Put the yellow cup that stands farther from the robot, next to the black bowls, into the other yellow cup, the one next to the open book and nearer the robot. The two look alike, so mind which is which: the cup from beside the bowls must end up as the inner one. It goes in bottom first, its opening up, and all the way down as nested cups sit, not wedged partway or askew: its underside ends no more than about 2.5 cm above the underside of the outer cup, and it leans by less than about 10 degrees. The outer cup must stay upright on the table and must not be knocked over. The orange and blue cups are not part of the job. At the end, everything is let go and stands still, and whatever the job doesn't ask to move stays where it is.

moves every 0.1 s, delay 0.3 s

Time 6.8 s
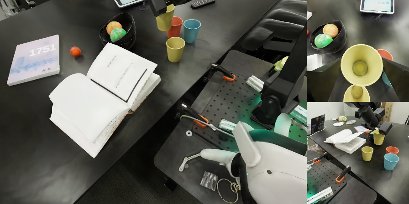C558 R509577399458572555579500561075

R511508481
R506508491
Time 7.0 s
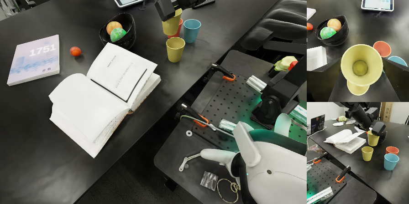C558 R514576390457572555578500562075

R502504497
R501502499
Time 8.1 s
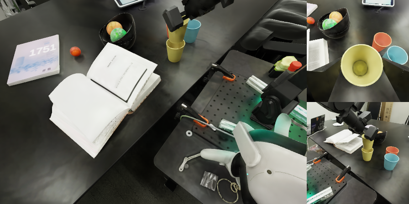C558 R518580383457572554578500562075

R500526500
R500523500
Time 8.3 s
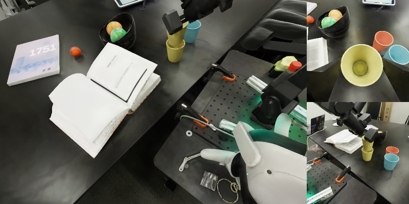C558 R518583383457572554578500563075

R500521501
R500517501
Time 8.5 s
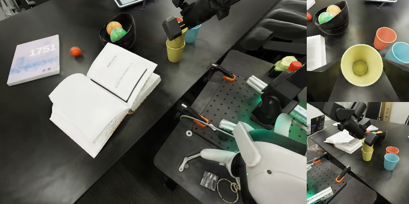C558 R518588383457572554578500563075

R500516500
R500512500
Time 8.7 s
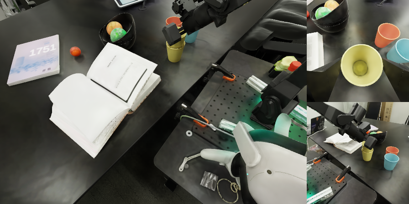C558 R518593383457572554578500563075

R500509500
R500506500
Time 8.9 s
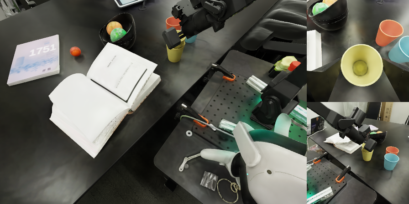C558 R518596383457572554578500563075

R500504500
R500503500
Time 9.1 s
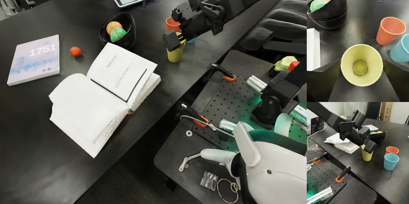C558 R518598383457572554578500563075

R500502500
R501503499
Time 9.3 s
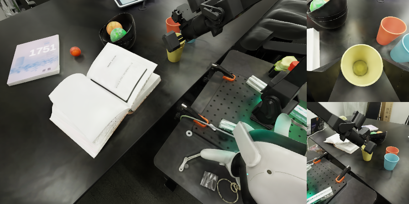C558 R518599383456571555578500563075

R500502500
R500502500
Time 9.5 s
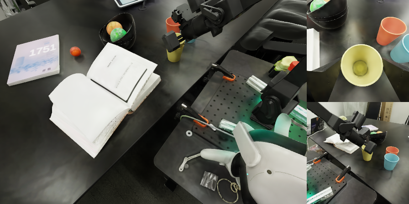C558 R518599383456571555578500563075

hold
R501502499
R501502499
R501502499499500499514
R501502499500500499512
R500502499500500499508
hold
R499497501
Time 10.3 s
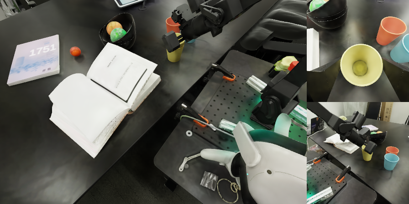C558 R518600383457572555578500562083

hold
hold
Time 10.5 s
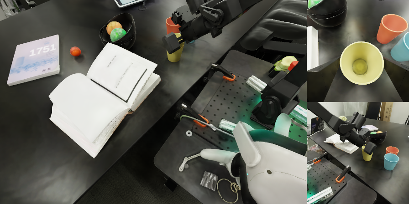C558 R518600383457572554578499562085

R501495499
R502491498
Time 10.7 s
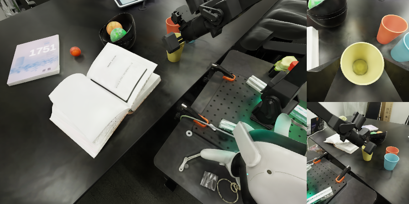C558 R518600383457572554578499562085

R504478495
R506468492
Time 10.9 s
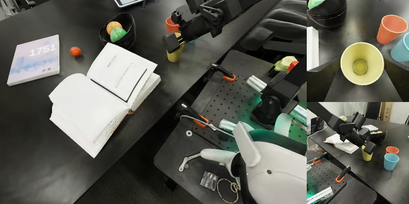C558 R518600383457572554578499562085

R507463491
R508464491
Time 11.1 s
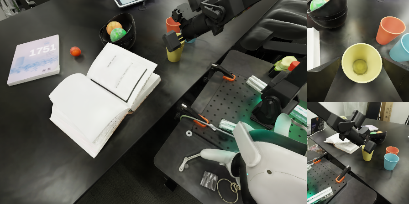C558 R518597382457572555578499562085

R506474493
R503484495
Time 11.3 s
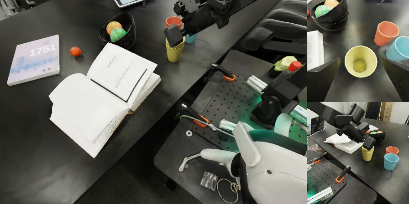C558 R520590380457572555578499562085

R501493498
R501497499
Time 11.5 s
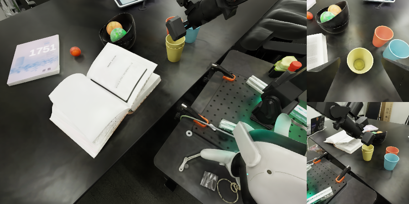C558 R521584379457572555578499562085

hold
hold
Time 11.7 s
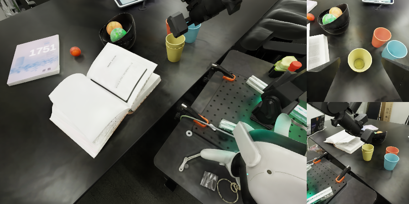C558 R522581378457572555578499562085

hold
hold
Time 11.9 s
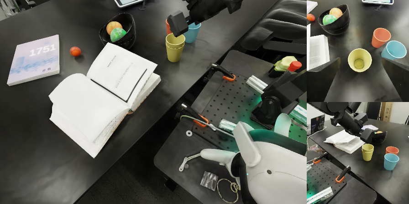C558 R522581378457572555578499562085

hold
hold
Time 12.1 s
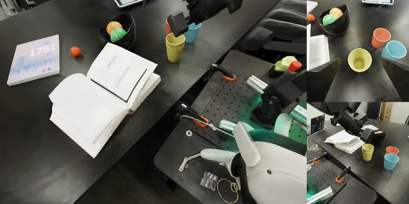C558 R522581378457572555578499562085

hold
hold
